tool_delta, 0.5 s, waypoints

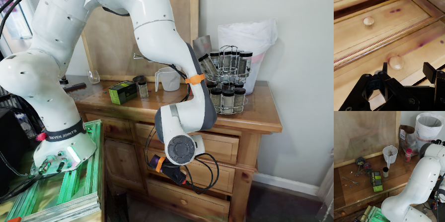R -3 492 571, -4 64 77, -79 -49 36, 70. Camera 347, -4 46 89, 100 9 0

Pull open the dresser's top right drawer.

R487493500501497497499
